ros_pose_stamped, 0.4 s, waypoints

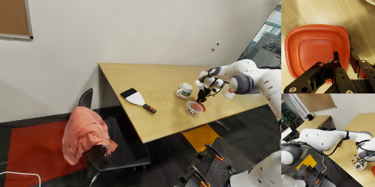R 451 -598 18, 0 0 -100, 64 -77 0, 25. Camera 287 632 671, 43 -70 -57, -69 -66 28
pose: {position: {x: 0.4505, y: -0.5984, z: 0.0183}, orientation: {x: 0.940, y: 0.342, z: 0.001, w: 0.002}}
gripper: {position: 0.0250}

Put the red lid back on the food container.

pose: {position: {x: 0.4493, y: -0.5807, z: 0.1300}, orientation: {x: 0.938, y: 0.348, z: -0.001, w: -0.002}}
gripper: {position: 0.0001}
